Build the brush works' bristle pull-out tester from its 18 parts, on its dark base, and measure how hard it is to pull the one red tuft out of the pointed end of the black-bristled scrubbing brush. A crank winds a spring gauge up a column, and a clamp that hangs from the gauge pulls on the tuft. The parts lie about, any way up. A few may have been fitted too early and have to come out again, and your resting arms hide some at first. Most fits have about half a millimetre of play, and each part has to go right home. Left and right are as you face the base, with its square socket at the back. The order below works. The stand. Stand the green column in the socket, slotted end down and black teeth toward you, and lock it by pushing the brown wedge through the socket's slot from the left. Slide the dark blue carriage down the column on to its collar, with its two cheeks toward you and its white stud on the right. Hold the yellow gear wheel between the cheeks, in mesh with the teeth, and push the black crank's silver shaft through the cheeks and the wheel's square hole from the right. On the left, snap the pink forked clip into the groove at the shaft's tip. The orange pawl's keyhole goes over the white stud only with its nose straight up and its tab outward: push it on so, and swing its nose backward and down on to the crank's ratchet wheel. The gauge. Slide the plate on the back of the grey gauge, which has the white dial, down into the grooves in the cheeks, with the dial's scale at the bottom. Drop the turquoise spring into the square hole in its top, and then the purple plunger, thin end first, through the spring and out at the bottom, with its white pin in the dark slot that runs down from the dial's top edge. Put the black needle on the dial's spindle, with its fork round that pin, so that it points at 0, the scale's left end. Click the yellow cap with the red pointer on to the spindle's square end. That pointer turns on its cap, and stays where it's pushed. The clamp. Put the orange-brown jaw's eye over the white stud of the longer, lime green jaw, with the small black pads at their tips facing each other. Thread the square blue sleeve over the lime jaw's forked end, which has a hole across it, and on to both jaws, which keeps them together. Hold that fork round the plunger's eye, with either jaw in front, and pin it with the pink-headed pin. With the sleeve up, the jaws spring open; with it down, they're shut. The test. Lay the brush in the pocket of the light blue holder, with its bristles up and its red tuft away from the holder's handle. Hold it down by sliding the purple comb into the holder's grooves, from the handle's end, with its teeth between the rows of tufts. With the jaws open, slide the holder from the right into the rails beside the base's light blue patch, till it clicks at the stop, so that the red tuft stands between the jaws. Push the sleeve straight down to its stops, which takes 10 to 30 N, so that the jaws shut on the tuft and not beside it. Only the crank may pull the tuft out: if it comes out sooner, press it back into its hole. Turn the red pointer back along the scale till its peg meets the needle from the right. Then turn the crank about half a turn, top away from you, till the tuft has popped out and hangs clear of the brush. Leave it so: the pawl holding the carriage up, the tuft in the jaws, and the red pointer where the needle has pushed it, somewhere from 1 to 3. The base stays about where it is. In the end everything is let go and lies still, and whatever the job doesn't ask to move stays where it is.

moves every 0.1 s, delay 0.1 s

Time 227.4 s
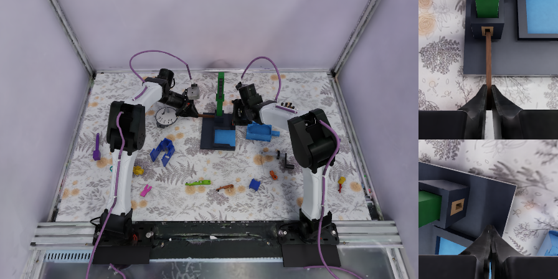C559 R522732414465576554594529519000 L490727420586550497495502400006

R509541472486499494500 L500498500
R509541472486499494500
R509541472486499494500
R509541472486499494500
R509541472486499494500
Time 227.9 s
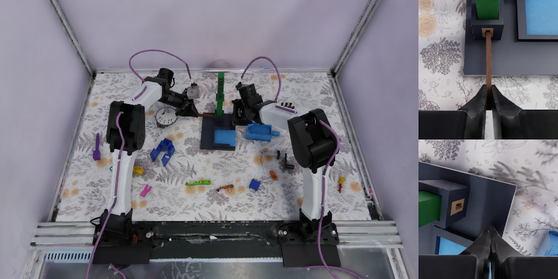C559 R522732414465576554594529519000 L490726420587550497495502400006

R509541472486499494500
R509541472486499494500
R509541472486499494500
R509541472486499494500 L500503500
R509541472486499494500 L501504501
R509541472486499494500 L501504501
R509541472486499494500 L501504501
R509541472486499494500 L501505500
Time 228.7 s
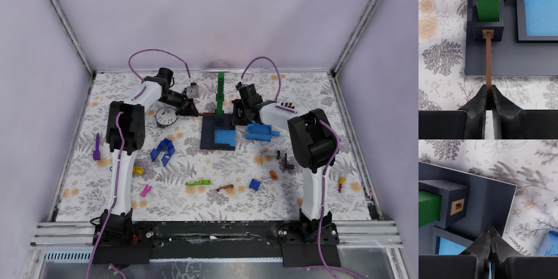C559 R522732414465576554594529519000 L490726421587549497495502400006

R509541472486499494500 L502505500
R509541472486499494500 L502505500
R509541472486499494500 L502505500
R509541472486499494500 L502505501
R509541472486499494500 L502505501
R509541472486499494500 L502504501
R509541472486499494500 L501503501
R509541472486499494500 L502503501
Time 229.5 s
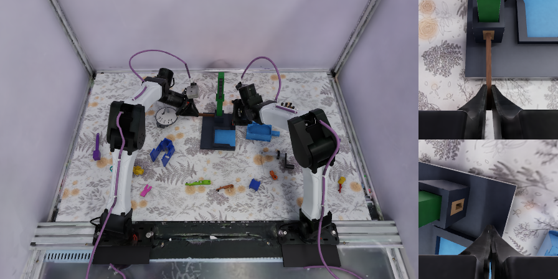C559 R522732414465576554594529519000 L490726421588548497495502400006

R509541472486499494500 L502503501
R509541472486499494500 L503503501
R509541472486499494500 L503503501
R509541472486499494500 L504503501
R509541472486499494500 L505503501
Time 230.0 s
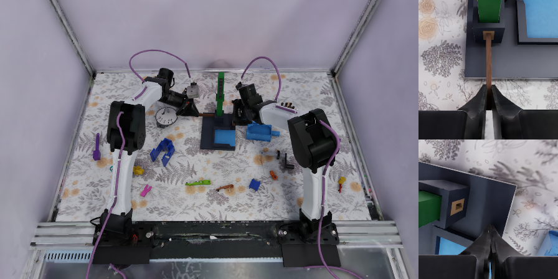C559 R522732414465576554594529519000 L490726421588548497495501400006

R509541472486499494500 L506503501
R509541472486499494500 L506503501
R509541472486499494500 L507502501
R509541472486499494500 L506502501
R509541472486499494500 L504502501
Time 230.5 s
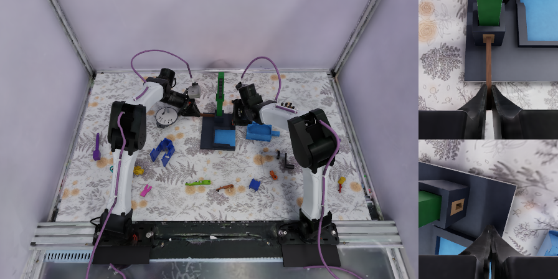C559 R522732414465576554594529519000 L492727421588548496495501400006

R509541472486499494500 L503502501
R510541472486499494500 L502502501
R509541472486499494500 L502502501
R509541472486499494500 L502502501
R509541472486499494500 L501502501
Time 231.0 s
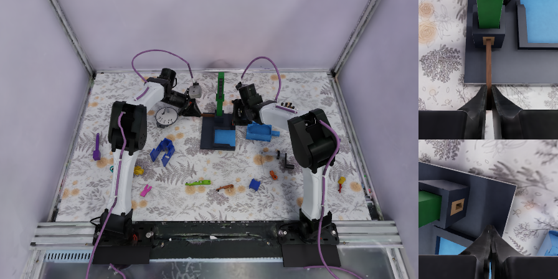C559 R522732414465576554594529519000 L493727421588548496495501400006

R509541472486499494500 L499502501
R509541472486499494500 L497502501
R509541472486499494500 L496502501
R509541472486499494500 L496501501
R509541472486499494500 L496500501
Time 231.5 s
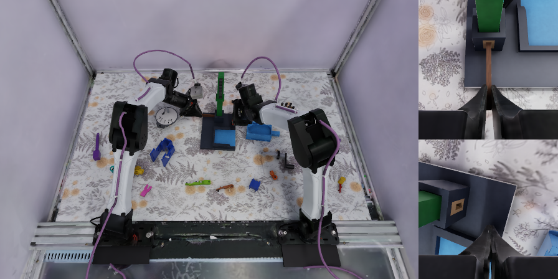C559 R522732414465576554594529519000 L494727421588548496495502400006

R510541472486499494500 L497500500
R509541472486499494500 L498500500
R509541472486499494500
R509541472486499494500
R509541472486499494500
R509541472486499494500
R509541471486499494500
R509541472486499494500
R509541472486499494500
R509541472486499494500
R509541472486499494500
R509541472486499494500
R509541472486499494500
R509541472486499494500
R509541472486499494500
R509541472486499494500
R509541472486499494500 L502498500500500499496
R509541472486499494500 L504498500
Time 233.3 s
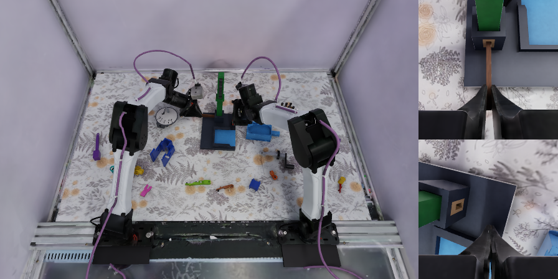C559 R522732414465576554594529519000 L494727421587549496495502400006

R509541472486499494500 L506498500
R509541472486499494500 L508498500
R509541472486499494500 L508498501
R509541472486499494500 L509498501
R509541472486499494500 L511498501
R509541472486499494500 L513498501
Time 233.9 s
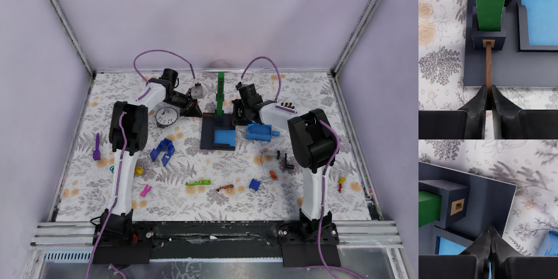C559 R522732414465576554594529519000 L494727420587549497496500400006

R509541472486499494500 L514499501501501497496
R509541471486499494500 L514499501501501497496
R510541472486499494500 L512499501501501497496
R509541472486499494500 L510499501501501497496
R509541472486499494500 L509499501501501497496
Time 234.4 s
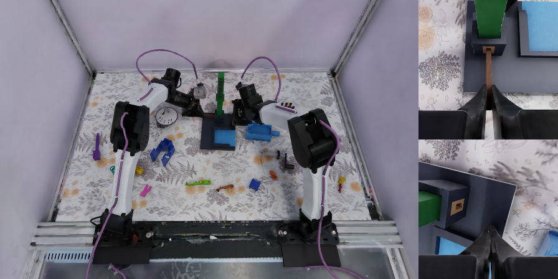C559 R522732414465576554594529519000 L496727420587550497496501400006

R509541472486499494500 L508499502501501497496
R510541472486499494500 L508499501501501497496
R509541472486499494500 L508499502501501497496
R509541472486499494500 L507499502501501497496
R509541472486499494500 L505499502501501497496
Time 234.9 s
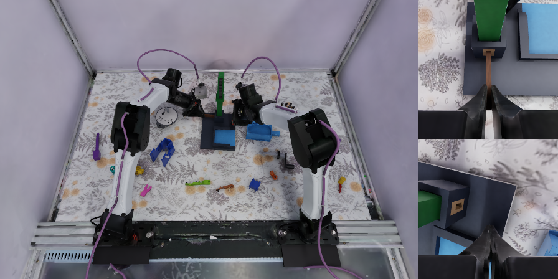C559 R522732414465576554594529519000 L497727420587550497496501400006

R509541472486499494500 L503499502
R509541472486499494500 L502499502501501497496
R509541472486499494500 L502499502501501497496
R509541472486499494500 L502499502501501497496
R509541472486499494500 L502499502501501497496
R509541472486499494500 L500500500500500500496
R509541472486499494500
R509541472486499494500
R509541472486499494500
R509541472486499494500 L498500500
R510541472486499494500 L497500499500501500496
R509541472486499494500 L497500499
R509541471486499494500 L499500498
R509541472486499494500 L500500498
R509541472486499494500 L501500498
R509541472486499494500 L501500498
R509541472486499494500 L502500498
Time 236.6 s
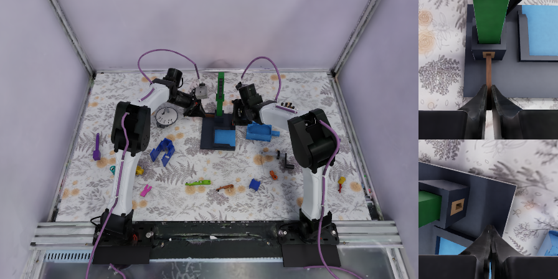C559 R522732414465576554594529519000 L497727420587550497496501400006

R510541472486499494500 L502500498
R509541472486499494500 L502500499
R509541471486499494500 L502500499
R509541472486499494500 L503500499
R509541472486499494500 L504500499
R509541472486499494500 L505500499
R509541472486499494500 L506500499
R509541472486499494500 L507500499
R509541472486499494500 L507500499
R509541472486499494500 L507500499
R509541472486499494500 L506500499
R509541472486499494500 L507500499
R509541472486499494500 L506500499
R509541472486499494500 L506500499
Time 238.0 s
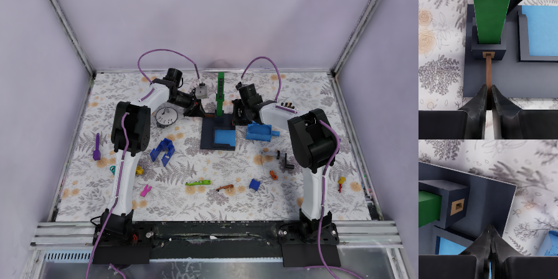C559 R522732414465576554594529519000 L497727420587550497496500400005

R509541472486499494500 L506500499
R509541472486499494500 L506500500
R509541472486499494500 L506500500
R509541472486499494500 L506500500
R509541472486499494500 L503500500
R509541472486499494500 L500500500501503500496
R509541472486499494500 L497500500501504500496
R509541472486499494500 L496500500501504500496
R509541471486499494500 L495500500501503500496
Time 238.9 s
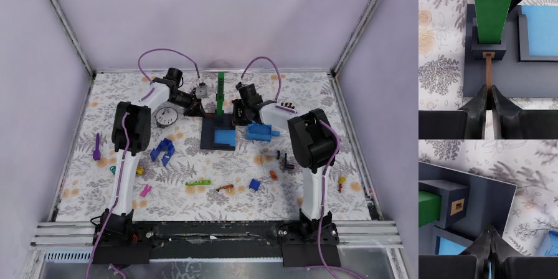C559 R522732414465576554594529519000 L497727420587550496495500400005

R509541472486499494500 L493500499
R509541472486499494500 L491501499
R509541472486499494500 L491501499
R509541471486499494500 L493501499
R509541472486499494500 L493501499
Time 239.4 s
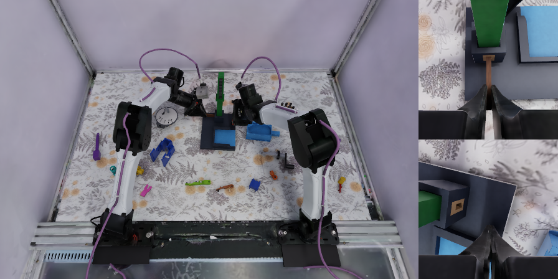C559 R522732414465576554594529519000 L498727420587549495493502400006

R509541472486499494500 L494501499
R509541472486499494500 L495501499
R509541472486499494500 L496501499
R509541472486499494500 L497501499
R509541472486499494500 L497501499
R509541472486499494500 L498501499
R509541472486499494500 L499501499
R509541472486499494500 L500501499
R509541472486499494500 L501501499
R509541472486499494500 L502501499
R509541472486499494500 L502501499
R509541472486499494500 L503501499
R509541472486499494500 L502501499
R509541472486499494500
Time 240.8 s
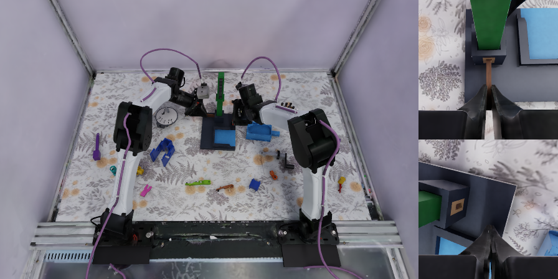C559 R522732414465576554594529519000 L499727420587549495493501400006

R509541472486499494500
R510541472486499494500
R509541471486499494500
R509541471486499494500
R509541472486499494500
R509541472486499494500
R509541472486499494500
R509541472486499494500
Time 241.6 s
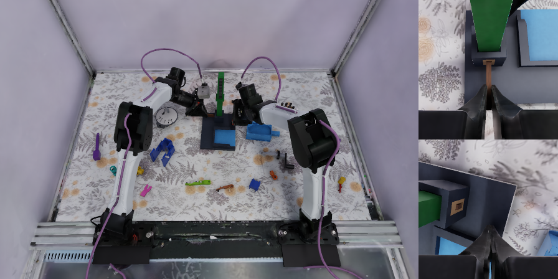C559 R522732414465576554594530519000 L499727420587549494493501400006

R509541471486499494500
R509541471486499494500
R509541472486499494500
R509541472486499494500
R509541472486499494500
R509541472486499494500
R509541472486499494500
R509541472486499494500
R509541472486499494500
R509541472486499494500
R509541472486499494500
R509541472486499494500
R509541472486499494500 L499500499499500500514
R509541472486499494500 L500500499499499500510
R509541472486499494500 L500500499499499500508
R509541471486499494500 L498501499
R509541472486499494500 L493499500
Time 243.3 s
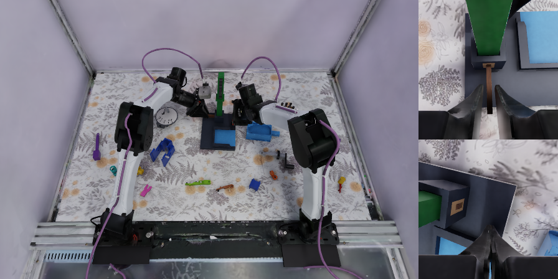C559 R522732414465576554594530519000 L501727420587549494492502400015

R509541472486499494500 L488497500
R509541472486499494500 L481492500
R510541472486499494500 L475488500
R509541472486499494500 L466480501494497502500
R509541472486499494500 L462472502491495502500
R509541472486499494500 L465476499484492504500
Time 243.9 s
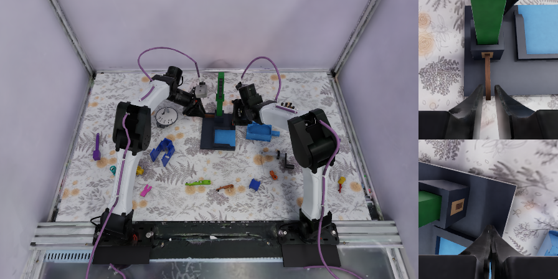C559 R522732414465576554594530519000 L496724421586550494493501400015

R509541472486499494500 L470489492478490505500
R509541472486499494500 L475507487472488507500
R509541472486499494500 L478519486468486508500
R509541472486499494500 L479527492469483509500
R509541472486499494500 L479530497471481509500
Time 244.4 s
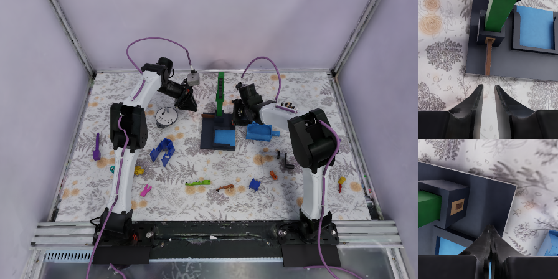C559 R522732414465576554594530519000 L488719422585553494503483401015

R509541472486499494500 L482524499478485508500
R509541472486499494500 L491521500483487506500
R509541471486499494500 L499518502488490505500
R509541472486499494500 L503516502491491504500
R509541472486499494500 L505516501492493503500
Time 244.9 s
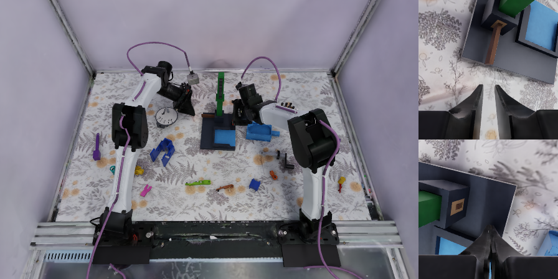C559 R522732414465576554594530519000 L486725422582557495519465408015

R509541472486499494500 L502516499494495503500
R509541472486499494500 L501512499495496502500
R509541472486499494500 L499511498496497502486
R509541472486499494500 L498510498496498502486
R509541472486499494500 L497509498497498502492
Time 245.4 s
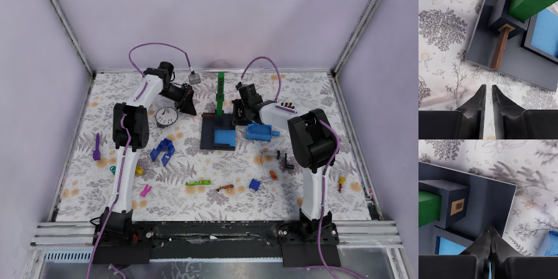C559 R522732414465576554594530519000 L487727423582557497523462410004

R509541472486499494500 L497508497497498502500
R509541472486499494500 L497508497497499502500
R509541471486499494500 L498504498
R509541472486499494500 L500500500
R509541472486499494500 L502500500
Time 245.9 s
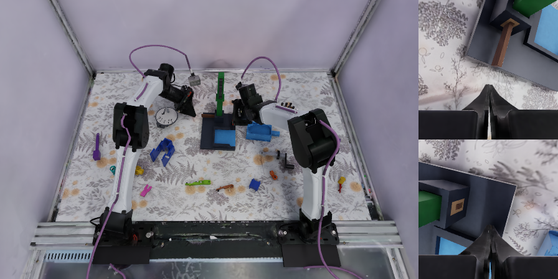C559 R522732414465576554594530519000 L486729422581559497525461412000

R509541472486499494500 L505499500
R509541471486499494500 L508499499
R509541472486499494500 L510498499
R509541472486499494500 L511498500
R509541472486499494500 L510498501
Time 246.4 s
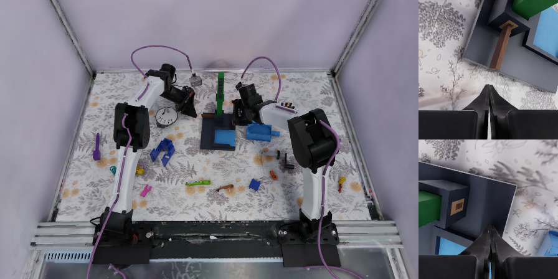C559 R522732414465576554594530519000 L488729422581559496525459412000

R509541472486499494500 L507498503
R509541472486499494500 L504498504
R509541472486499494500 L502498504
R509541472486499494500 L502498504
R509541472486499494500 L502498504
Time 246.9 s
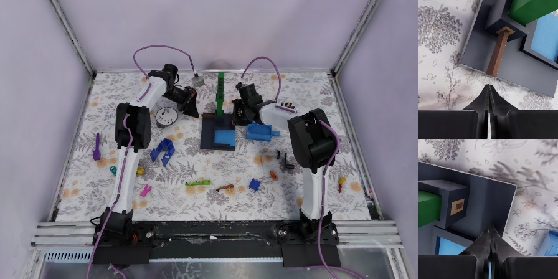C559 R522732414465576554594530519000 L490729421581559495525459413000

R509541472486499494500 L502498504
R509541472486499494500 L502498503
R509541472486499494500 L502499502
R509541472486499494500 L501499501
R509541472486499494500
R509541471486499494500
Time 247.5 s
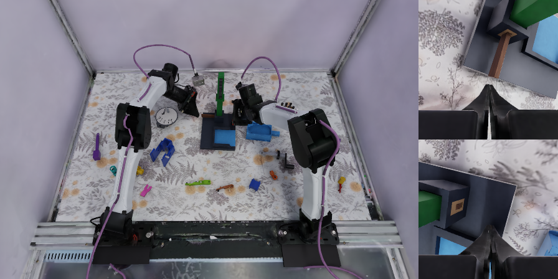C559 R522732414465576554594530519000 L490729422581559496525460412000

R509541472486499494500
R509541472486499494500 L503501500
R509541472486499494500 L506503500500500499500
R509541472486499494500 L506503500
R509541472486499494500 L505504499
R509541472486499494500 L502504498
R509541472486499494500 L501504497
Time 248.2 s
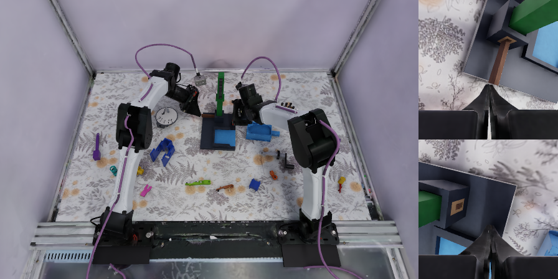C559 R522732414465576554594530519000 L492729423581558497524462411000

R509541472486499494500 L502504496
R509541472486499494500 L503505496
R509541472486499494500 L505505495497500500500
R509541472486499494500 L506505495497500500500
R509541472486499494500 L507505495497500500500
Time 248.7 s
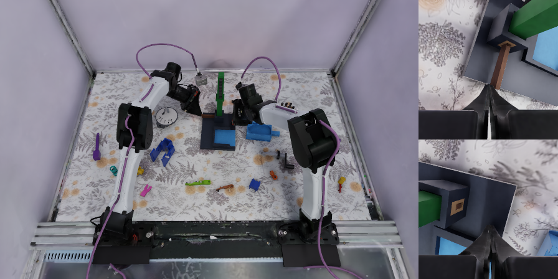C559 R522732414465576554594530519000 L493729423581558498524462411000

R509541472486499494500 L509505495497500500500
R509541472486499494500 L511505494497500500500
R509541472486499494500 L509504494497500499500
R509541472486499494500 L508504493496501499500
R510541472486499494500 L506504492496501499500
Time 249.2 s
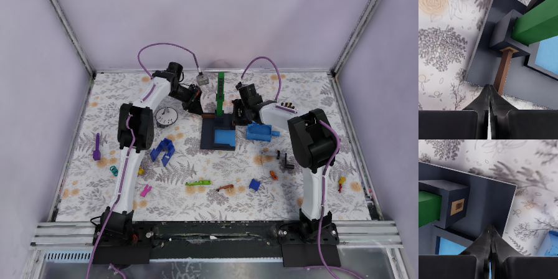C559 R522732414465576554594530519000 L495729424581558499525463410000

R509541472486499494500 L503504491495501499500
R509541472486499494500 L502503491495500499500
R509541472486499494500 L502503491495500499500
R509541472486499494500 L502503491496501499500
R509541472486499494500 L502502491496501499500
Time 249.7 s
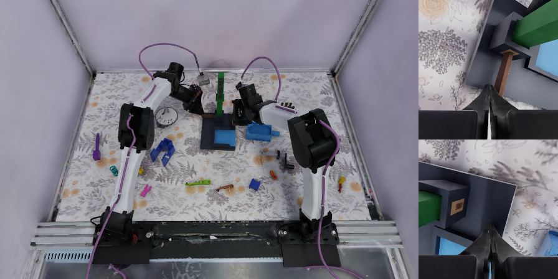C559 R522732414465576554594530519000 L495729424581558499525463411000

R509541472486499494500 L502502492496501500500
R509541472486499494500 L502501492496501500500
R509541472486499494500 L502501492496501499500
R509541472486499494500 L502501493497501499500
R509541472486499494500 L502500493497501499500
R509541472486499494500 L502501494497501500500
R509541472486499494500 L500500500500500500500
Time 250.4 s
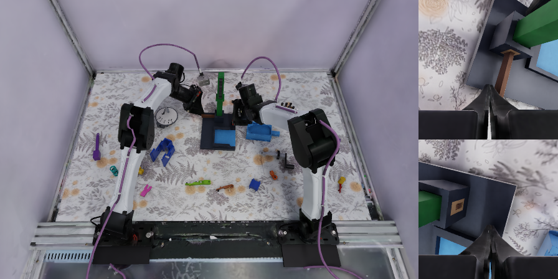C559 R522732414465576554594530519000 L495730424581558499525463411000

R509541472486499494500
R509541472486499494500
R509541472486499494500
R509541472486499494500 L506497497500501498500
R510541472486499494500 L511494494500503496500
R509541472486499494500 L517491491499504495500
R509541472486499494500 L521487488499506493500
R509541472486499494500 L525485486499507492500
R509541472486499494500 L528484484498507491500
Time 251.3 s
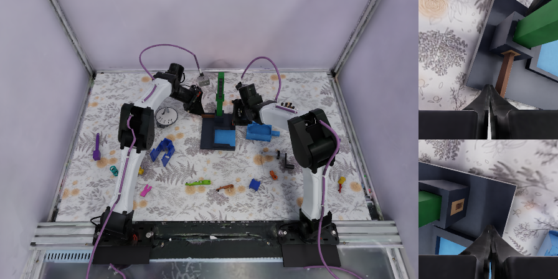C559 R522732414465576554594530519000 L496730424582558499525463410000

R509541472486499494500 L530482482498508490500
R509541472486499494500 L529482482497508490500
R509541472486499494500 L530481481497508490500
R509541471486499494500 L530481479496508489500
R509541472486499494500 L532479478496509489500
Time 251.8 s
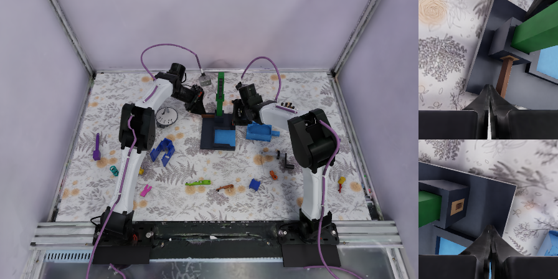C559 R522732414465576554594530519000 L497730425582557499523465409000

R509541472486499494500 L533479476495509488500
R509541472486499494500 L532479475494509488500
R509541472486499494500 L531479475494509489500
R510541472486499494500 L530480475494508489500
R509541472486499494500 L526483476493507491500
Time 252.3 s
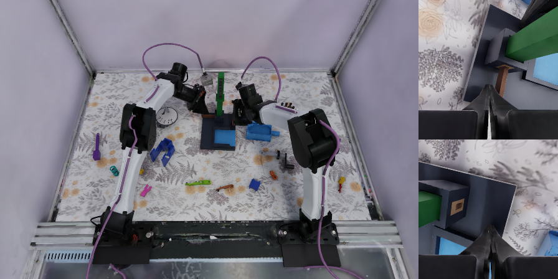C559 R522732414465576554594530519000 L501728424585553498519466408000

R509541472486499494500 L519486478493505494500
R509541472486499494500 L514488479492504496500
R510541472486499494500 L512489480492504496500
R509541472486499494500 L512489480492504496500
R509541472486499494500 L512489480492504497500
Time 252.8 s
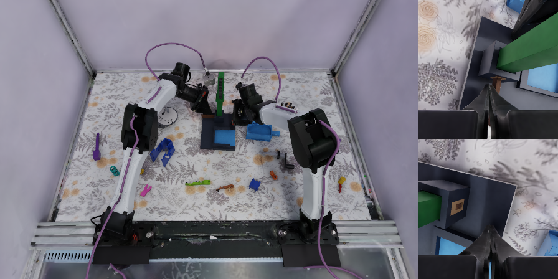C559 R522732414465576554594530519000 L503727424586550496516466407000

R509541472486499494500 L503495484492501500500
R509541472486499494500 L496500488492499503500
R510541472486499494500 L494501488492498504500
R509541472486499494500 L490505491491497506500
R509541472486499494500 L486507493491496508500
R510541472486499494500 L483510494491495509500
R510541472486499494500 L480511495491494510500
R509541471486499494500 L479514496491494510500
R509541472486499494500 L479513496492494510500
R510541472486499494500 L477513496492494510500
R509541472486499494500 L475513496492494510500
R509541472486499494500 L472514497492494510500
R509541472486499494500 L470514496491494510500
R510541472486499494500 L472514495491494510500
R509541472486499494500 L472513495491494510500
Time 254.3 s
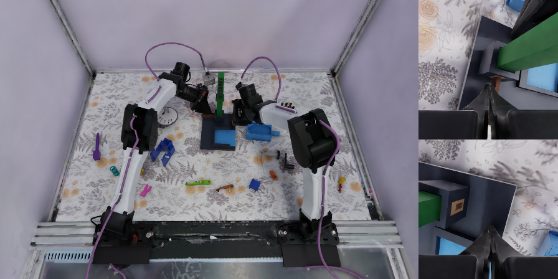C559 R522732414465576554594530519000 L503727424586551496516466407000

R509541472486499494500 L473513495491495510500
R509541472486499494500 L474513495492495509500
R510541472486499494500 L475513495492495509500
R510541472486499494500 L476513495492495509500
R510541472486499494500 L476513495492495509500
